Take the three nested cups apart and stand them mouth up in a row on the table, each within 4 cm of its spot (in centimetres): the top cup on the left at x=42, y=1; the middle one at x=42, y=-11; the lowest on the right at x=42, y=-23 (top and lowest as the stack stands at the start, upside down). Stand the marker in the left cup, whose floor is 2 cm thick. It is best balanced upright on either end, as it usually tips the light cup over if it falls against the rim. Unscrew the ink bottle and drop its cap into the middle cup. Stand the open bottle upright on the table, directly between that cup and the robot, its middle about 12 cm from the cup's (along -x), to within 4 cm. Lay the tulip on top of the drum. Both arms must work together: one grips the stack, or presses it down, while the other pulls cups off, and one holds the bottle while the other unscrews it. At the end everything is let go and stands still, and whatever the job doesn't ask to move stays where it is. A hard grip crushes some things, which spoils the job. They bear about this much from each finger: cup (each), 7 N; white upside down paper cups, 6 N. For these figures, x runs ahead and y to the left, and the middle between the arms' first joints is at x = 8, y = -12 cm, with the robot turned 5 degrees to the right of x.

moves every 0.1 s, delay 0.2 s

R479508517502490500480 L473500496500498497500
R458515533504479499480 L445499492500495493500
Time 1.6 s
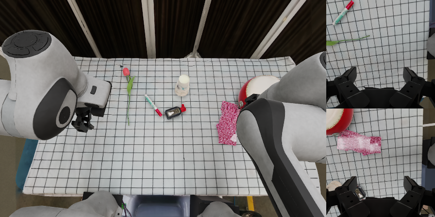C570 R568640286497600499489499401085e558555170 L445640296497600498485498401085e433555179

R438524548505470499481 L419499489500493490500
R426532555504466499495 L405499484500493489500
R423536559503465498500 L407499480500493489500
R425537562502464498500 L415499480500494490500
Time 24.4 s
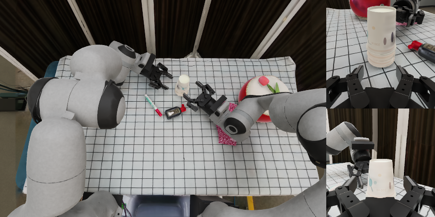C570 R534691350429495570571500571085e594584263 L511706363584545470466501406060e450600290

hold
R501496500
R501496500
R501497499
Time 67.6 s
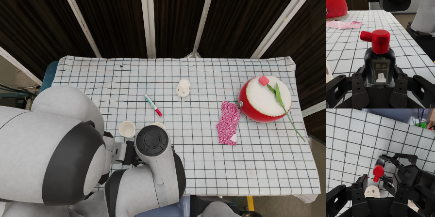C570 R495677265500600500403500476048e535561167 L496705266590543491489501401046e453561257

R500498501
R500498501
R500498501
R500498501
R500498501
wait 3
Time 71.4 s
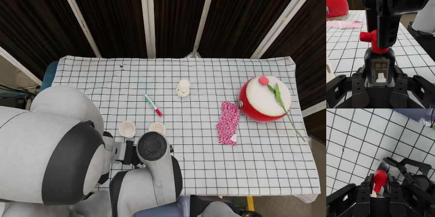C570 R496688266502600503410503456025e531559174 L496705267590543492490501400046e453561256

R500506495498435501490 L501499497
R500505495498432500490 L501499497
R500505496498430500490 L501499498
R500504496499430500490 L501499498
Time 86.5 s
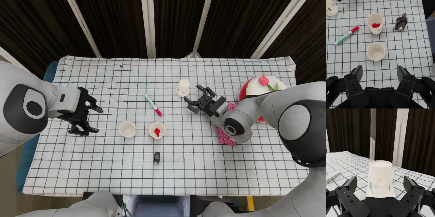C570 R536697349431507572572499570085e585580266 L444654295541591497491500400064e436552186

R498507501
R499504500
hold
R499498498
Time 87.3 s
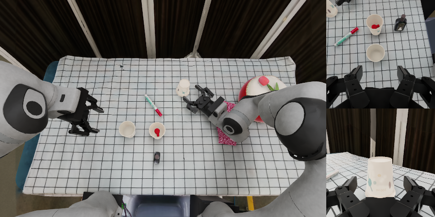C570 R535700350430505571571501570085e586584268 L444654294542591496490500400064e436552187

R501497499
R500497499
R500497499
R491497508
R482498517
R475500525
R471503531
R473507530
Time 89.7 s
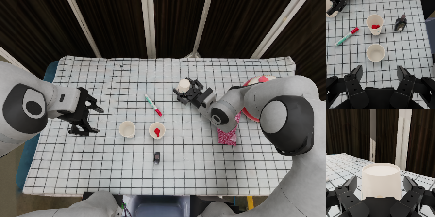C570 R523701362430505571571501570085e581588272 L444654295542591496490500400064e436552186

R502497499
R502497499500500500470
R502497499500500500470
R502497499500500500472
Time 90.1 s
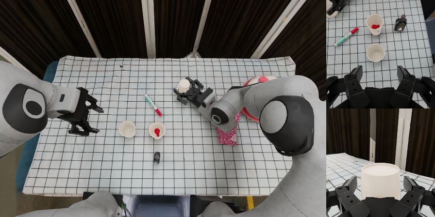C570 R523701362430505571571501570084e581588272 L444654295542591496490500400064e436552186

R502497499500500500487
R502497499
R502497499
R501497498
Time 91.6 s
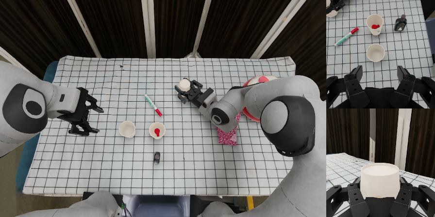C570 R524700361430505571571500570056e580587271 L444654295542591496490500400064e436552186

R499453500
R498448495502499495500
R498447491505498489500
R497462478516494475500
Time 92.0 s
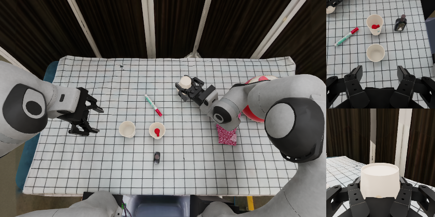C570 R524690362429504571571498571056e579580267 L444654295542591496490500400064e436552186

R495477468526490463500
R493492458535485455500
R491500454539482451500
R491503454542480451500
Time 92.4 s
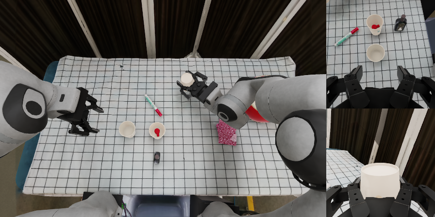C570 R524680355427511568560463571056e575569258 L444654295542591496490500400064e436552186

R490502455544478451500
R490500456546477453500
R490499456547476454500
R491498456547475456500
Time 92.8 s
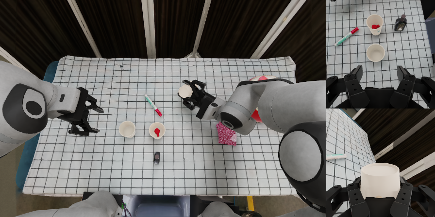C570 R523682343423519561523419554056e572564252 L444654295542591496490500400064e436552186

R491498456548475457500
R491497457549474459500
R491497457550474461500
R491497457550473463500
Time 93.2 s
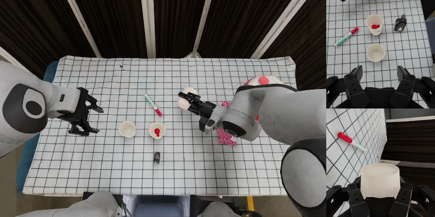C570 R521683328420528553469405502056e568558245 L444654295542591496490500400064e436552186

R492497457550473464500
R492497457551472466500
R492497457551472467500
R492500460549473471500
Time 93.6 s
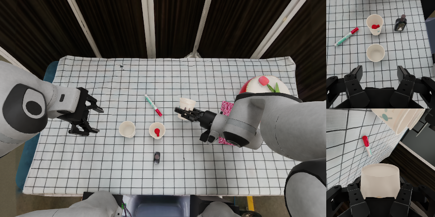C570 R519684315418532548445435448056e566555238 L444654295542591496490500400064e436552186

R492503463546474474500
R493514472536479481500
R494524480528484487500
R494537490517489493500
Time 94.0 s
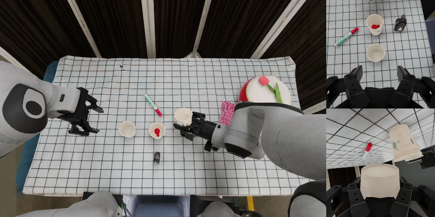C570 R518686303417535543450484415056e565553235 L444654295542591496490500400064e436552186

R494550498509493497500
R494551504504495500500
R494548509502497502500
R494538513501498502500
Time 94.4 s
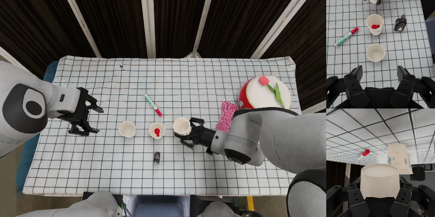C570 R519692298416536541456500410056e566555238 L444654295542591496490500400064e436552186

R495530514
R495521514
R496515514
R496511513
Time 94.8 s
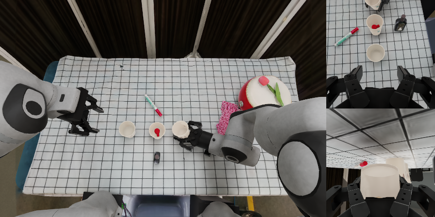C570 R518701297415535540457499410056e569561249 L444654295542591496490500400064e436552186

R496510512
R496510512
R496510511
R496510510
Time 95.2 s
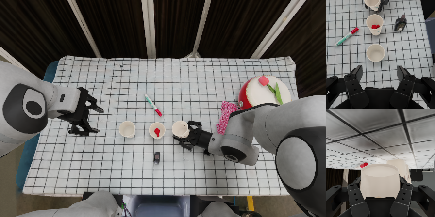C570 R518702298415535540457499410056e570562251 L444654294542591496490500400064e436552186

R496510506
R497508502
R499505499
hold
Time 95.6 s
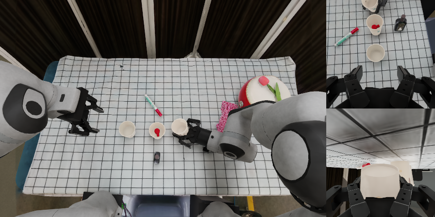C570 R517704301415534540458500409056e570564254 L444654294542591496490500400064e436552186

R501497499
R501495500
R501495500
R501495500
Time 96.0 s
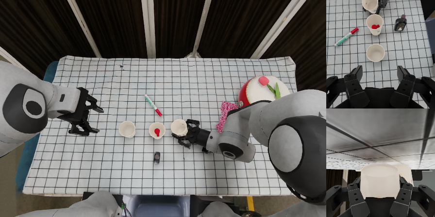C570 R517705301415534540458500409056e570566255 L444654294542591496490500400064e436552186

R501495499
R501495499
R501495499
R501495499
R501496499
R500497498
R500498497
R500499496
R500500497
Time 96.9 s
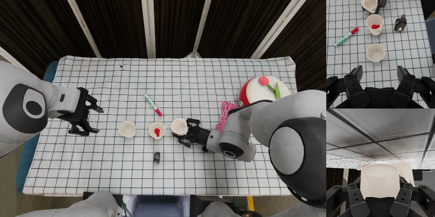C570 R517704302415534540458501409056e570565255 L444654294542591496490500400064e436552186

hold
hold
hold
hold
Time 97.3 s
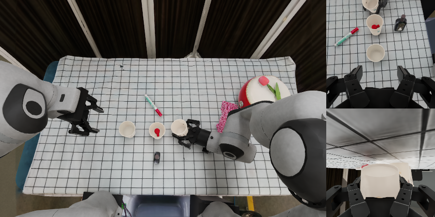C570 R517704300415534540458500409056e570565254 L444654294542591496490500400064e436552187

R500500501500500500517 L520510516499508511476
R500500501500500500517 L540520532499516523476
R506499498500500500516 L559529548502524532478
R513498495 L571535559504528536493
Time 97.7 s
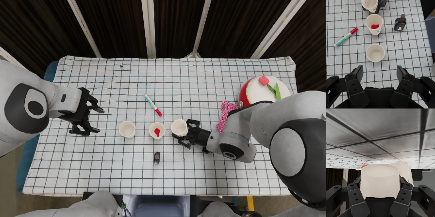C570 R517704300415534540458500409062e570565254 L446655295538592495487500401054e437552188

R522495491 L575538564508532534500
R530491486 L574540566511534530500
R537484481 L572541567514536524500
R541478478 L572540566516538519500
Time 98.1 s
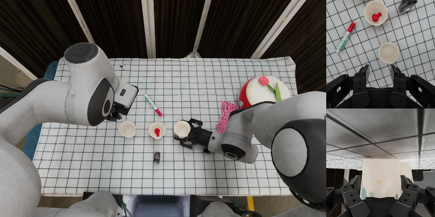C570 R521704300415535540457500410072e571564252 L467663310495600499455497411040e441548207

R537459479 L563543557513534512500
R531443481 L554547547511529507500
R525424484501499500500 L535550531506517503500
R522411484501498498500 L521552519502508500500
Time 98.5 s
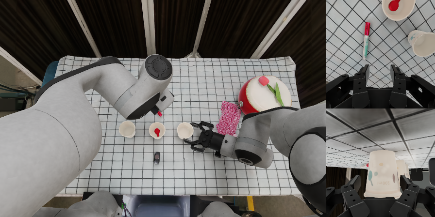C570 R533697295415534541456499410072e573558241 L485674326479596521425498434040e446549229

R533413480499494490500 L512541510500503498500
R545421475497491483500 L508528508
R561434471494488475500 L506514507
R572446469493487469500 L506505507
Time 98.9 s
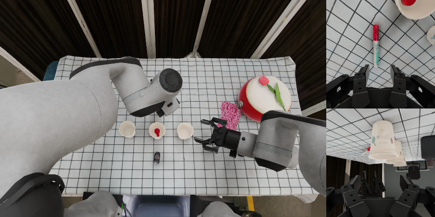C570 R541674292415540534462499407072e565549214 L489687329480595523420498440040e447553242

R571458472493487470500 L506501506
R565464476493487472500 L506501505
R550474483493489479500 L506501504
R539482487494490485500 L505502503
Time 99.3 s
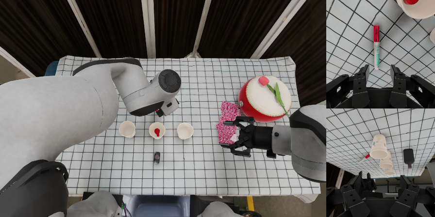C570 R559661284426563523472502404072e554549190 L489688330480595523420498440040e447554245

R524491492495493491500 L505502503
R514497494496495496500 L503503502
R507500495496496498500 L502503502
R505501495496496499500 L501502501
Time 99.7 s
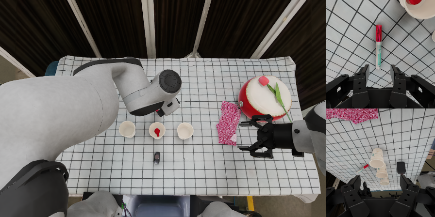C570 R570654281436575516479503402072e549551184 L490688331481595525420500440040e447554245

R505501496497497499500
R505501497497497499500
R505501498497498499500
R504501500
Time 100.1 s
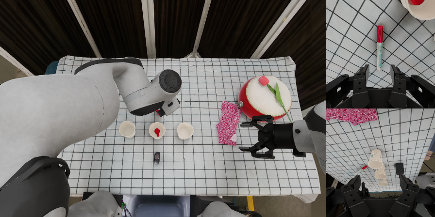C570 R571654280436576514481502402072e549551185 L490688331481595524420500440040e447554246

R503501501
R501502502
R501503502
R501503501
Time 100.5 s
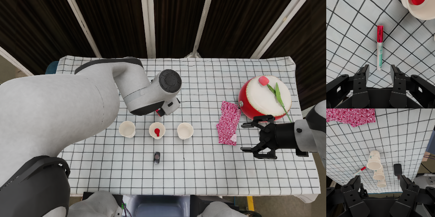C570 R571654280437577512482501402072e549550185 L490688331481595524420500440040e447554246

R500502501
hold
hold
hold
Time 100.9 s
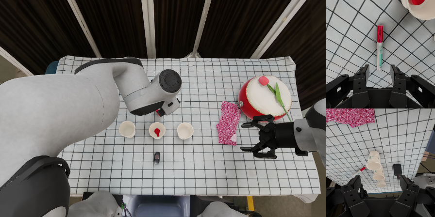C570 R572655280436576511482499402072e550550186 L490688331481595524420500440040e447554246

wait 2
L501515499
L502531498500502500500
L503545498
L505556495
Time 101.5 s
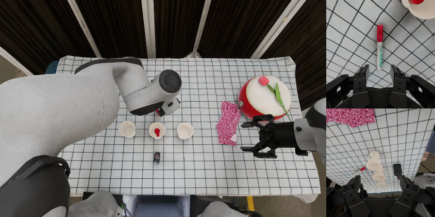C570 R572655280436576511482499402072e550550187 L490689332481595526420500440040e447555248

L506555496
L507549499
L507536503
L506526505
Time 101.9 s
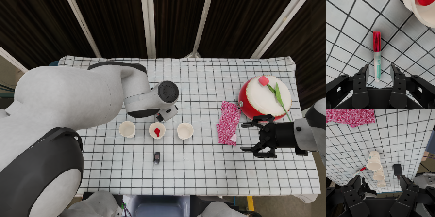C570 R572655280436576511482499402072e550550187 L490704329482595525419500441040e448560256

L505515505
L505508505
L504504504
L504502503
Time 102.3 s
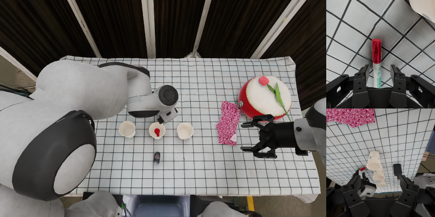C570 R572655280436576511482500402072e550550187 L490710330482595524419499441040e450563262

L504502502
L503503502
L503503502
L502503501
